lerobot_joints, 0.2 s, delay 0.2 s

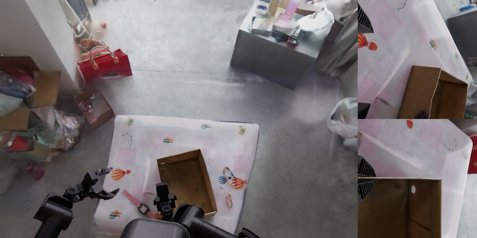R joints -19 -24 72 -100 -57 21 -53, 356 37 96, 66 23 -71, 32 -95 -1, 3. L joints 21 40 -1 -99 11 8 -43, 367 255 136, 49 -64 -59, -80 -60 0, 94. Camera 78 -49 1401, 45 2 -89, 8 -100 1
{"right_j1.pos": -18.6, "right_j2.pos": -24.0, "right_j3.pos": 71.5, "right_j4.pos": -99.9, "right_j5.pos": -57.2, "right_j6.pos": 21.1, "right_j7.pos": -52.9, "right_grip.pos": 4, "left_j1.pos": 20.5, "left_j2.pos": 40.0, "left_j3.pos": -0.9, "left_j4.pos": -99.5, "left_j5.pos": 11.0, "left_j6.pos": 7.9, "left_j7.pos": -42.9, "left_grip.pos": 100}

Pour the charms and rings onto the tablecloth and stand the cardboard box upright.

{"right_j1.pos": -18.6, "right_j2.pos": -25.2, "right_j3.pos": 69.9, "right_j4.pos": -105.3, "right_j5.pos": -58.9, "right_j6.pos": 25.4, "right_j7.pos": -55.8, "right_grip.pos": 0, "left_j1.pos": 20.5, "left_j2.pos": 40.0, "left_j3.pos": -0.9, "left_j4.pos": -99.5, "left_j5.pos": 11.0, "left_j6.pos": 7.9, "left_j7.pos": -42.9, "left_grip.pos": 100}
